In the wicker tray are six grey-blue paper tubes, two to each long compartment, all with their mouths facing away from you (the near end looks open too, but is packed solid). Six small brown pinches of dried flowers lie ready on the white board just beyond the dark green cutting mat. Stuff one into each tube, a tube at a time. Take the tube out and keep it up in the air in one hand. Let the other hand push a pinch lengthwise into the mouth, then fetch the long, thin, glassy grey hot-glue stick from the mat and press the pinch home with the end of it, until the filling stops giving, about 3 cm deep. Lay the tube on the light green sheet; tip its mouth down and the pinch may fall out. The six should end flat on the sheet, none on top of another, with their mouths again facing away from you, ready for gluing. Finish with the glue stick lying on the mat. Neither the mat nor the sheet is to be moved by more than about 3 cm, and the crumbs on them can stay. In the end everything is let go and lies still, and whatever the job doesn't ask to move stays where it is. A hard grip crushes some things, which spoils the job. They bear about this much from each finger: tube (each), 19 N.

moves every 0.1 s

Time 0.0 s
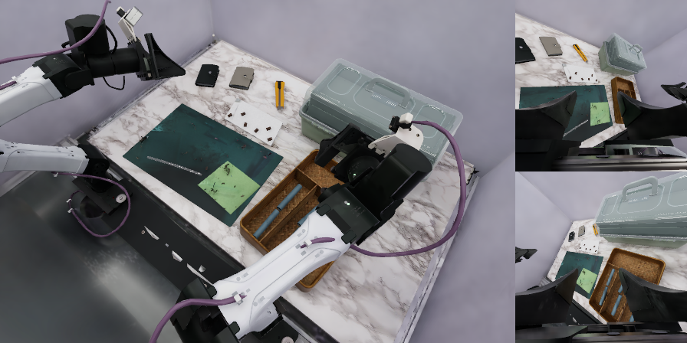C558 R543629344509529595586546478082 L446633410582526551556443440082

R496511502494501500460 L509512503499497505460
R492521504488503500460 L518523507499495509460
R491525505486503500460 L522528508498494511460
R489530505483504499482 L523530512499492512482
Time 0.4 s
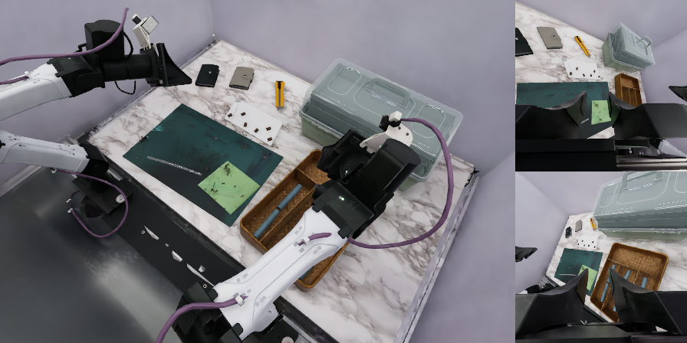C558 R540634345509537592585546473035 L451641410579536550561446442036

R493532504482506499486 L522526516501489512486
R495528503483506498495 L519517515503490510495
R494529503482506498500 L523516517503490510500
R495530503481506497500 L525511519504489509500
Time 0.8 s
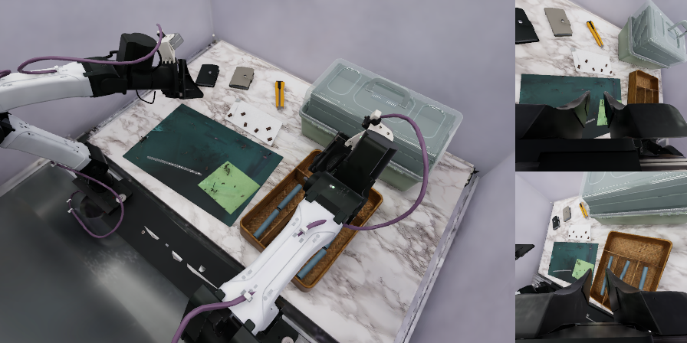C558 R536644346511553584583541463026 L457655412568550554574457448027

R496525503483505497500 L525503518504490506500
R495525504483506497500 L527506517504489506500
R496523504483507497500 L527508518503488507500
R496518505486506497500 L526505517503489506500
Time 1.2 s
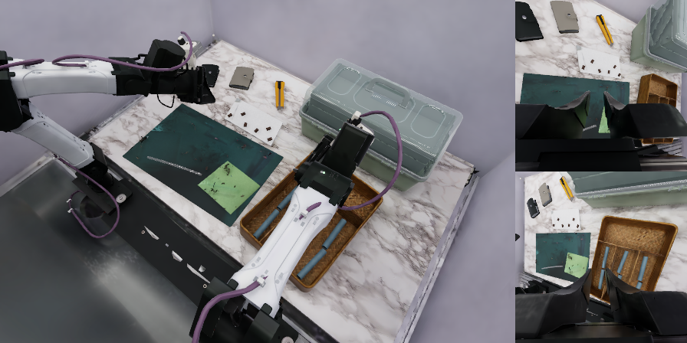C558 R532655347513568572583532454026 L464663415557558558582468453027

R496518506485507497500 L528509517502489507500
R497518506485508497500 L526514516502489509500
R497513507487507497500 L523512514502490508500
R496516507486507497500 L524517513501490510500
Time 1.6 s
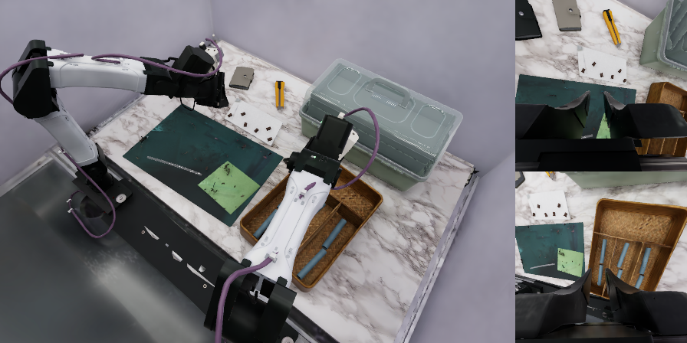C558 R528663348515580559581524447026 L472671419545564562588477459027

R496517506485507497500 L523519513501489511500
R497514507487507497500 L523514514501489509500
R495517507486507497500 L524518513501489511500
R496516506486507497500 L520519511501489511500
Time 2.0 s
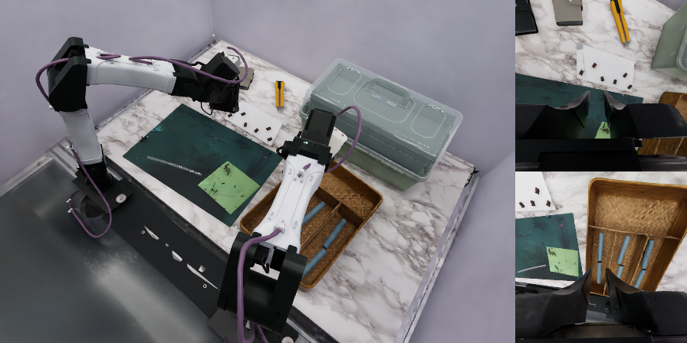C558 R525671349517588544579514441026 L480680422533570564593488465027

R495514507487507497500 L520516511501490511500
R498507506491506497500 L512509508501492508500
R500505504493505497500 L505508506502493506500
R501504503495505497500 L502506505502494504500
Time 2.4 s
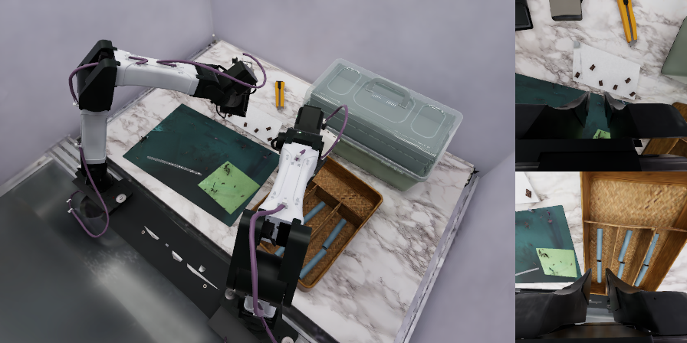C558 R523677350518593533577507437026 L484686424523573564595496470027

R501504505495504497500 L504506505503495503500
R499505505495503498500 L506507505502496503500
R500503505496503498500 L506505504502496502500
R501501506498503497500 L507501504503496501500
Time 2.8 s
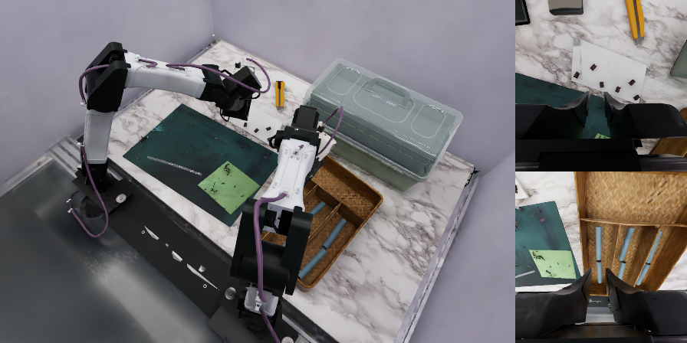C558 R522681350519595527576503435026 L485691424519574564596499472027

R501500506498502497500 L507499504503497501500
R500500506498502497500 L507499504503497501500
R500500506498502497500 L506500504503497501500
R501498506498502498500 L505499504503497501500
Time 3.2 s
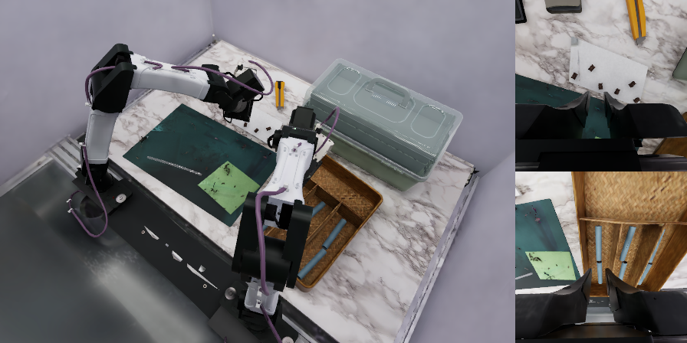C558 R521683350519595524575501434026 L486693425518574565596500473027

R502495505 L504496503503497501500
R503493505 L504493503503497500500
R503493504501501497500 L504491503503498499500
R503493504501501497500 L503492503503498499500
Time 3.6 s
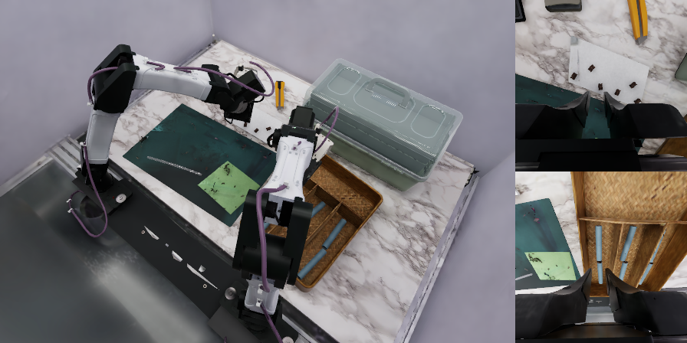C558 R521684350519595523575500434026 L486694425517574565597501474027

R503493504501501497500 L503492502503498500500
R503493504 L503493502502498499500
R502495503 L503494502
R501498501
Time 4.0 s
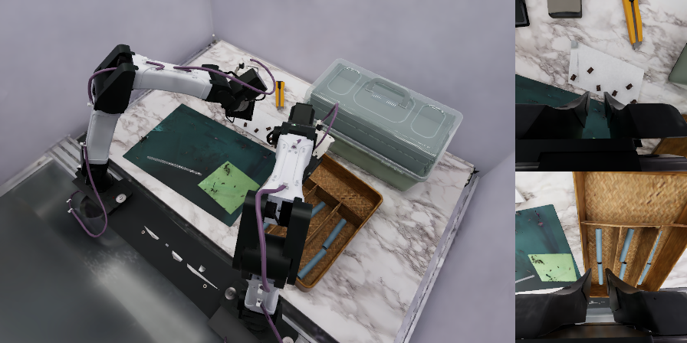C558 R522682352522595524575500433026 L487691425517572567597500475027

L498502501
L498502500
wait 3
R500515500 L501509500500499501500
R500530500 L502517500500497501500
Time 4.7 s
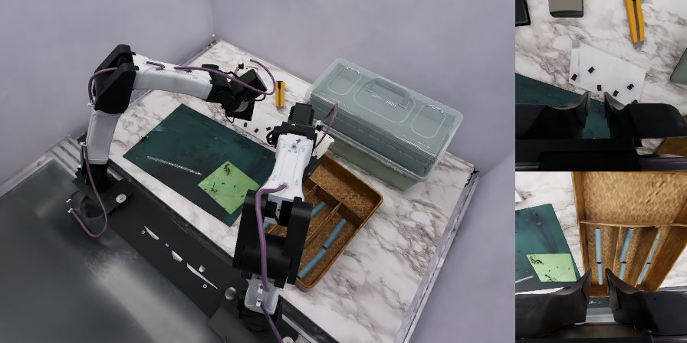C558 R522682351522595523575499433026 L487692425516573567597501476027

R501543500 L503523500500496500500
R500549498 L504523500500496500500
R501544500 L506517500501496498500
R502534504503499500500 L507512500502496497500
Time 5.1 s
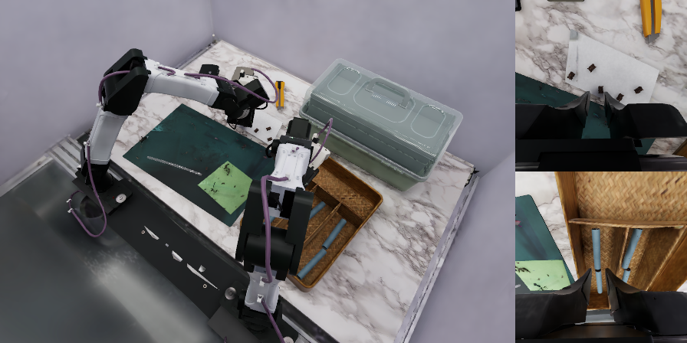C558 R522695350521596520574497433026 L486700425510574566598504480027

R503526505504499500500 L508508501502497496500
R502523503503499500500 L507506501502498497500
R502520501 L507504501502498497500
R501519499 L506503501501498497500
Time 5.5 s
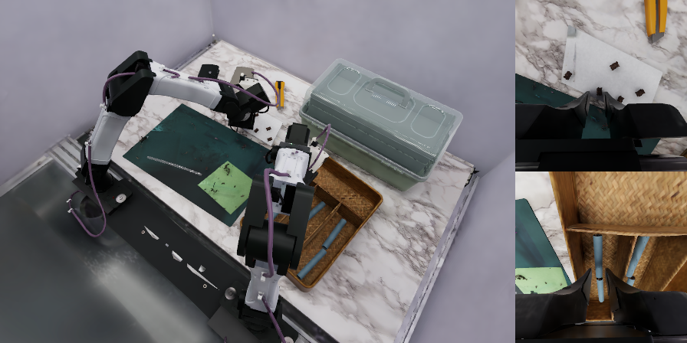C558 R522700352522595523574499433026 L486703425509573567598504482027

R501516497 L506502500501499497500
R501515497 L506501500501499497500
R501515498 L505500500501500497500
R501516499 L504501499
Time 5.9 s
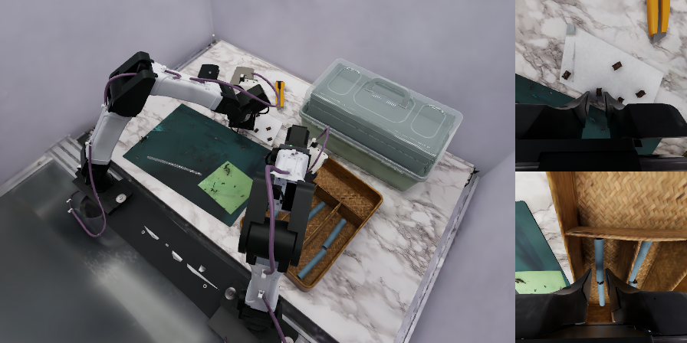C558 R522702353522595523574499433026 L487704425509573567599503484027

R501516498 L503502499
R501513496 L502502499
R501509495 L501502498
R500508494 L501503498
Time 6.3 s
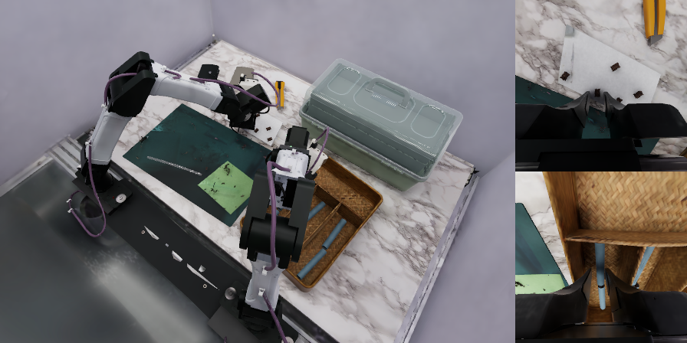C558 R523704353522595524574499433026 L488704425510573568599501484027

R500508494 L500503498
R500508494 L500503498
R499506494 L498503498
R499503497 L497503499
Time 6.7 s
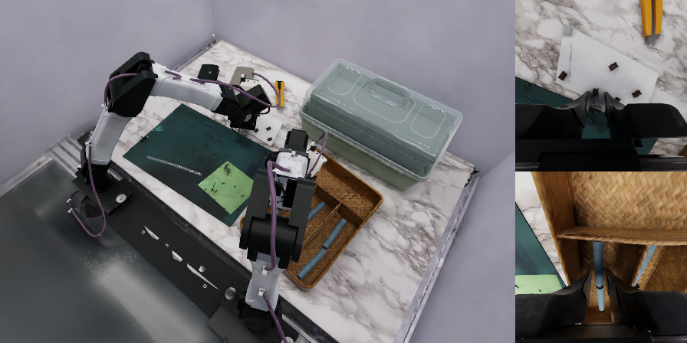C558 R522706352522595523575498434026 L488704425511573568599501483027

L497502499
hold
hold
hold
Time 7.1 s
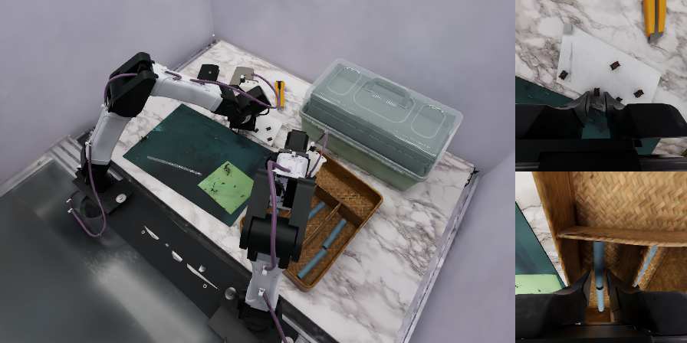C558 R522706352521595523575499434026 L488705425511573568599501483027

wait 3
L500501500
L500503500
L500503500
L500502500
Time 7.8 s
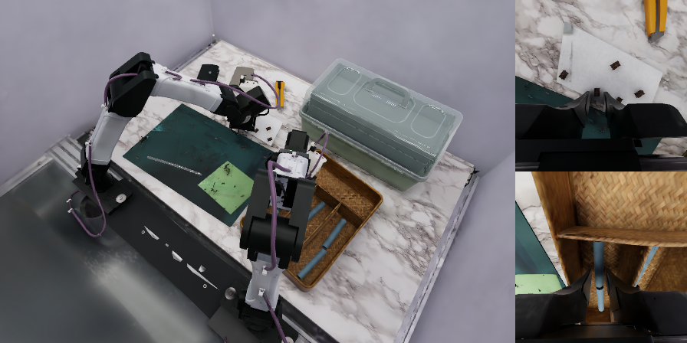C558 R522706352521595523575499434026 L487705425511573568599501483027

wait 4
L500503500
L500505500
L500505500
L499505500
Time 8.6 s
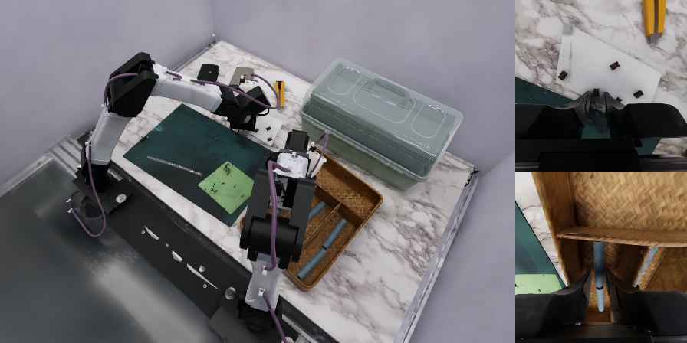C558 R522706352521595523575499434026 L488705425511572568599500483027

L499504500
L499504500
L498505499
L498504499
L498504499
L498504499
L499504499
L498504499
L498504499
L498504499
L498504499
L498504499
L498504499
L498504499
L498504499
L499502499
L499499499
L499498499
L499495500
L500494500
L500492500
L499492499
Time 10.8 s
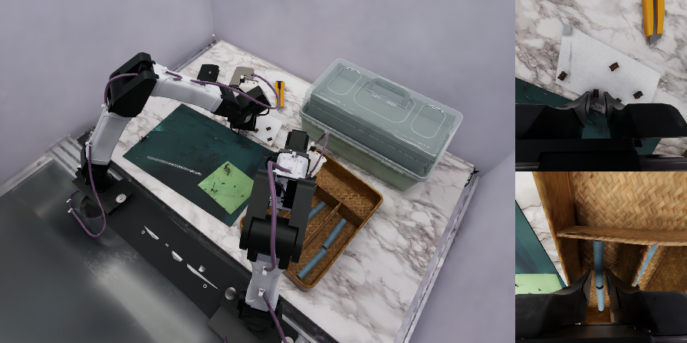C558 R522706352521595523575499434026 L488705425511572569599500483027

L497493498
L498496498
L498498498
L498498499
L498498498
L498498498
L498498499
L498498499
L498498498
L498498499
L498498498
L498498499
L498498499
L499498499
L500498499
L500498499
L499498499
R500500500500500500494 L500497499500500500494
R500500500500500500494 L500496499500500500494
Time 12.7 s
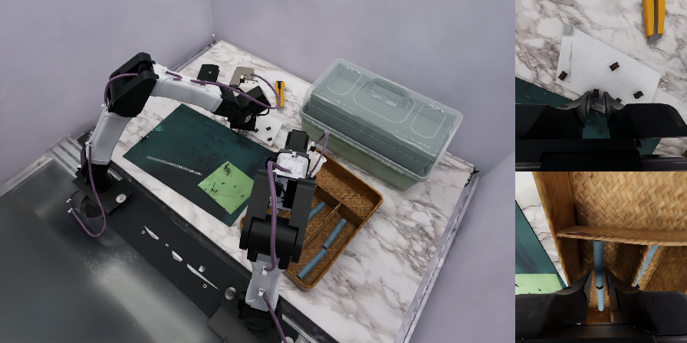C558 R522706352521595523575499434023 L488705425511572569599500484023

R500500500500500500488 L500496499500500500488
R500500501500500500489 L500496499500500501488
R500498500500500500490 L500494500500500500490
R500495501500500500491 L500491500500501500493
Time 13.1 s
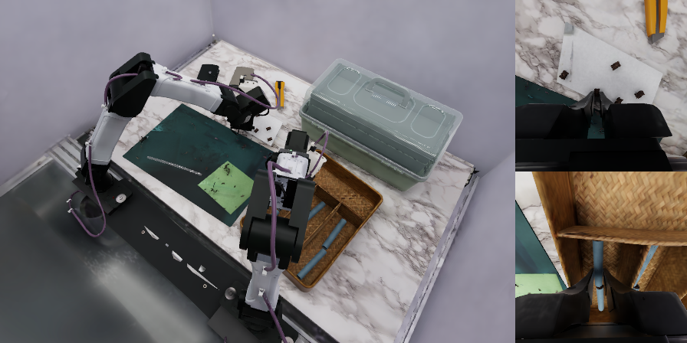C558 R522706352521595523575499434017 L487705425510572568599501484008

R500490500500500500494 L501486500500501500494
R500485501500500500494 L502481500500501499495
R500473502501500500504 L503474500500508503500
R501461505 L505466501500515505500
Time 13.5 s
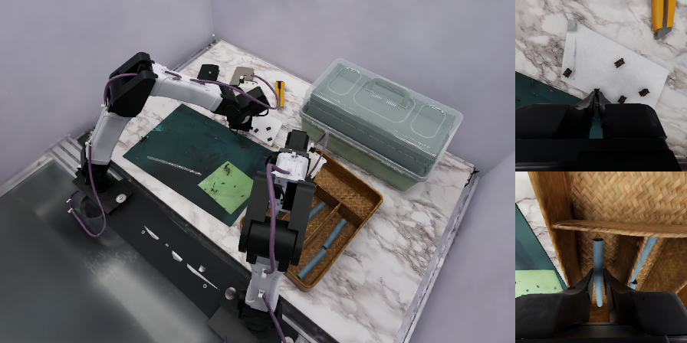C558 R522703350520596521576498434017 L485705424508574567598506482004

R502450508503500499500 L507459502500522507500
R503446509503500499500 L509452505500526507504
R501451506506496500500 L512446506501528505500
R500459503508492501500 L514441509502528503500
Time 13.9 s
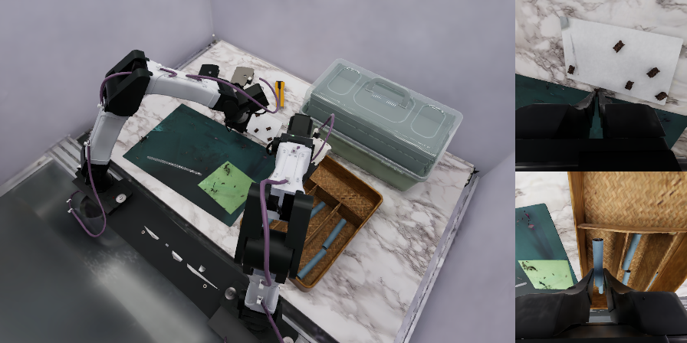C558 R522690352521594526576501435017 L482702421509580559589520459004

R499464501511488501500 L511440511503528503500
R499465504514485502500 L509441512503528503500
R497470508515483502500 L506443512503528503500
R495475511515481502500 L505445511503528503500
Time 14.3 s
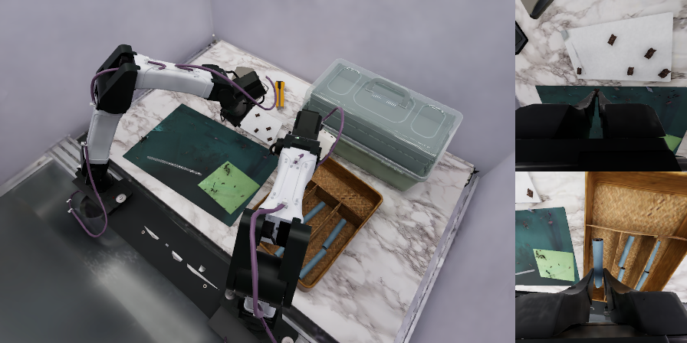C558 R523679351518590539582508443017 L480695421513584553573528438004

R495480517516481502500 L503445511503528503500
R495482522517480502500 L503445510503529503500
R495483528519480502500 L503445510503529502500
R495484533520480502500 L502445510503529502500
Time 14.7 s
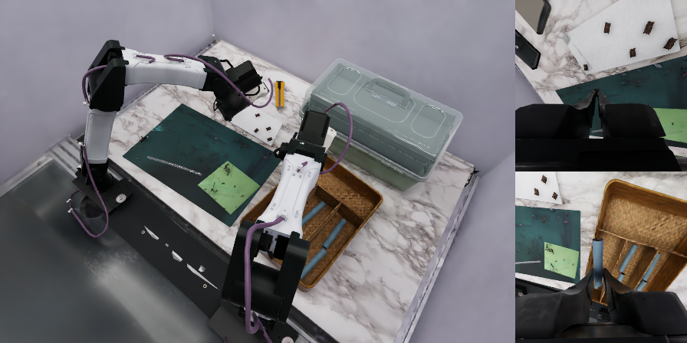C558 R523675354510585551589516457017 L476688420515588545551532420004

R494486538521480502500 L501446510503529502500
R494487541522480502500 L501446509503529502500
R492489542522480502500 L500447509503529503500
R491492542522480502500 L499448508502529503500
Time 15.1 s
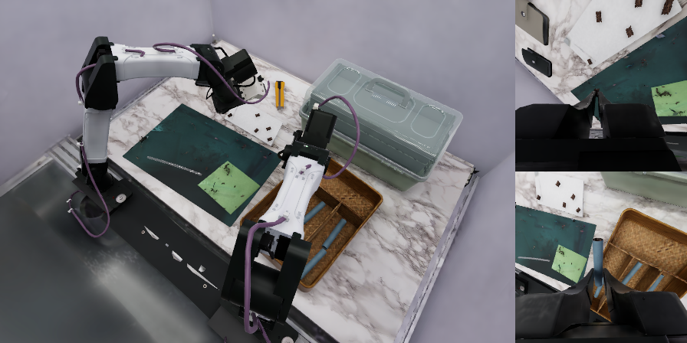C558 R522672362500576565593524473017 L472681420515592537525533409004

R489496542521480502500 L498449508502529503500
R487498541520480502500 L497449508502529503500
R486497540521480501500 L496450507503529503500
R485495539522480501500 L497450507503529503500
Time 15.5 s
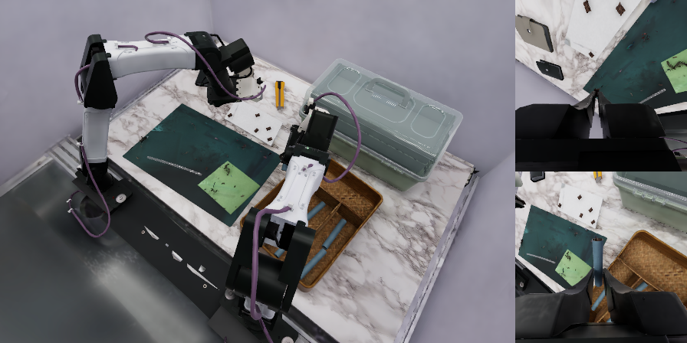C558 R520672370488565575595528491017 L469674420512595530497530405004

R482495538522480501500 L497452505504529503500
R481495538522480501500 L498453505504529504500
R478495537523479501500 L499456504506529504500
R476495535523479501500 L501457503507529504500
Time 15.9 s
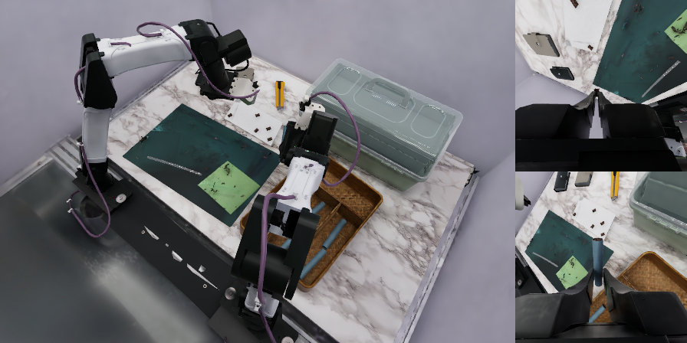C558 R517673378477553582595530507017 L466667419508596526470527409004

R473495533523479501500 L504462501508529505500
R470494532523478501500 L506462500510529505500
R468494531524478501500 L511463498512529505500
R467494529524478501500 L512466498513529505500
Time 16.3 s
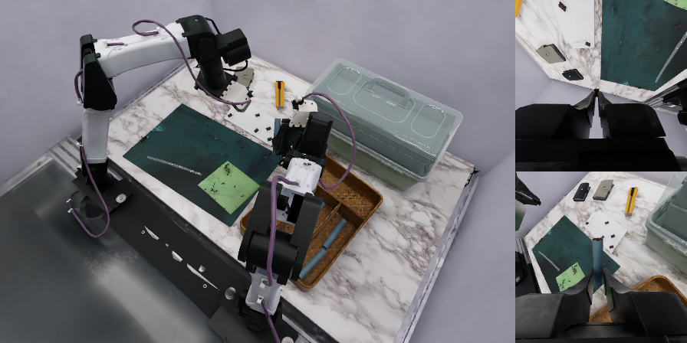C558 R511674386464539585592530525017 L465663417504596526445524420004

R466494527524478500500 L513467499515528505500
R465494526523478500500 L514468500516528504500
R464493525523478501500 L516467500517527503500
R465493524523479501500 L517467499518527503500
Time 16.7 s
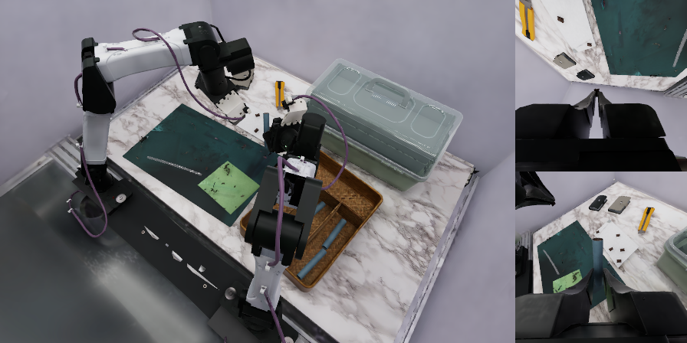C558 R504676392451525583586525544017 L467660415501594533424522439004

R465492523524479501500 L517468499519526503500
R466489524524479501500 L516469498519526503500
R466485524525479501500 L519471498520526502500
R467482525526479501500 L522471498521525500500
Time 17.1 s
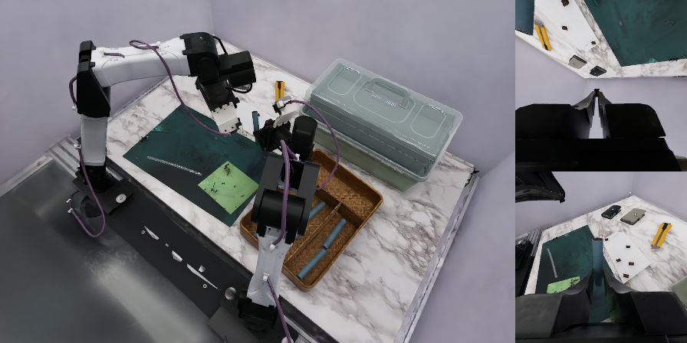C558 R497679398438512578578520559017 L470658411500590544409518463004

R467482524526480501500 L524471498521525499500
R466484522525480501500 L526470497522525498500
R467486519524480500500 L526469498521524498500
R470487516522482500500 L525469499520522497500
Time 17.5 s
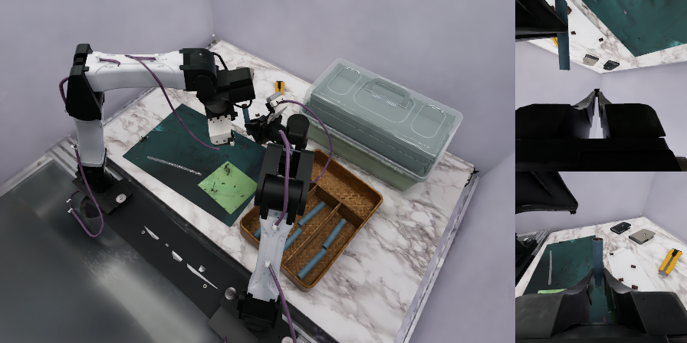C558 R490678405427498569568509572017 L474657408505584555402514488004

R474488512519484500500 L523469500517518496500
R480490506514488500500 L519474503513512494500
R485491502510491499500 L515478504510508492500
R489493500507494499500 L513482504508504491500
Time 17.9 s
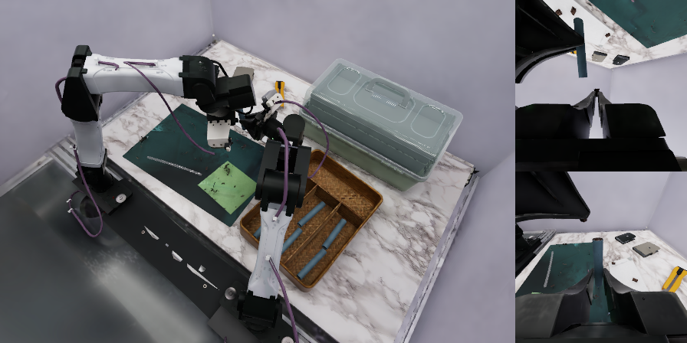C558 R486676407422491562562502579017 L477657407509580560401510501004

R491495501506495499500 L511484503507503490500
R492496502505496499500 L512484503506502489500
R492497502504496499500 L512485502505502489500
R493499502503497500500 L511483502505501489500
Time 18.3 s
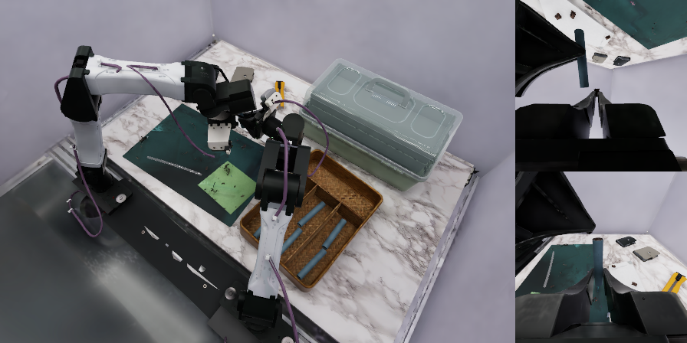C558 R485674407420489559560498580017 L477660407510579560401510502004

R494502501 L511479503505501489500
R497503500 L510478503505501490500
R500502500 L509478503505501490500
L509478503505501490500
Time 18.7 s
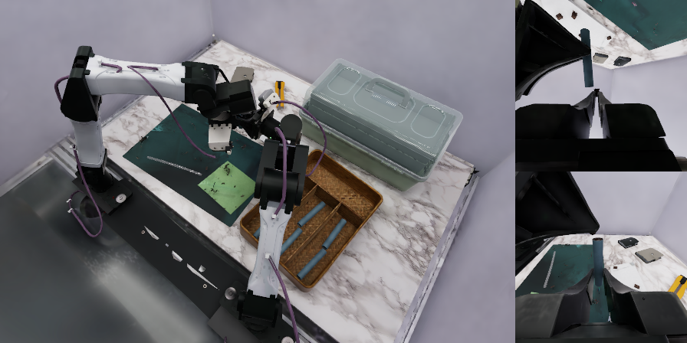C558 R483675407419488558558498581017 L478660407510579561401511502004

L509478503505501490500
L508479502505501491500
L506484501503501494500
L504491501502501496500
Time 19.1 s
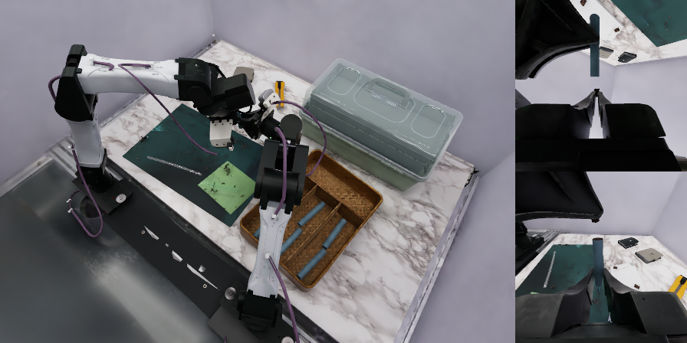C558 R483675407419488558558498581017 L479655408517575564402519504004

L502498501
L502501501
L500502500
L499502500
